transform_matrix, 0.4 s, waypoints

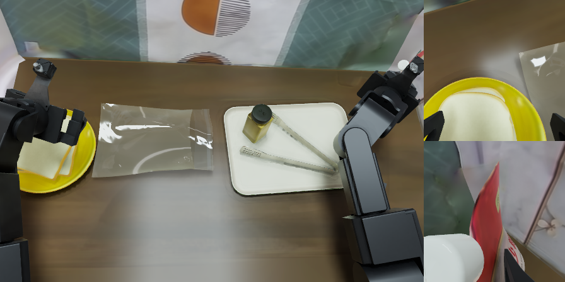R 563 -354 161, 70 -67 -24, -69 -72 0, 19. L 502 357 105, 53 -18 -83, -34 -94 -1, 99. Camera 138 115 760, 42 -9 -90, -4 -100 8
right matrix: 0.170 -0.693 0.700 0.563 -0.164 -0.721 -0.674 -0.354 0.972 -0.001 -0.236 0.161; gripper: 0.019
left matrix: 0.777 -0.335 0.533 0.502 -0.280 -0.942 -0.184 0.357 0.564 -0.006 -0.826 0.105; gripper: 0.099

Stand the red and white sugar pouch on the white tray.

right matrix: 0.137 -0.630 0.764 0.554 -0.126 -0.776 -0.618 -0.346 0.983 -0.011 -0.186 0.184; gripper: 0.000
left matrix: 0.777 -0.336 0.532 0.502 -0.281 -0.942 -0.184 0.357 0.563 -0.007 -0.827 0.105; gripper: 0.100
